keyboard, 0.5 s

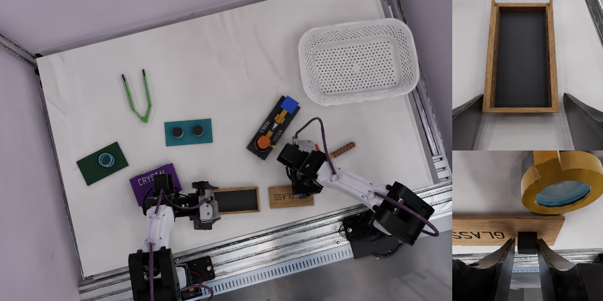R 235 1301 -15, 1 99 -17, 100 0 8, 20. L -26 1295 -46, 90 43 7, 8 0 -100, 86. Camera 1322, 0 100 9, 100 0 0

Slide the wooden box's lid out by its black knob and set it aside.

R> r1 z20 L> a2 r18 w9 i6 j1
